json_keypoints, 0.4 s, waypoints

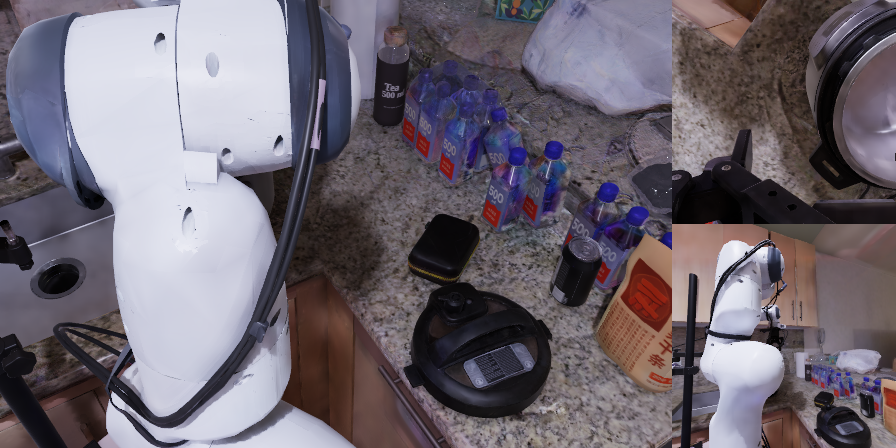R 391 422 351, 2 -1 -100, -33 94 -2, 88. Camera -124 -239 921, 51 47 -72, 68 -73 0
{"arm": {"points": [388.7, 423.4, 470.8, 409.3, 371.3, 351.8, 373.5, 473.0, 349.9]}}

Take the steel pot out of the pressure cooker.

{"arm": {"points": [403.1, 502.5, 469.5, 426.2, 453.2, 349.7, 381.0, 551.0, 349.2]}}
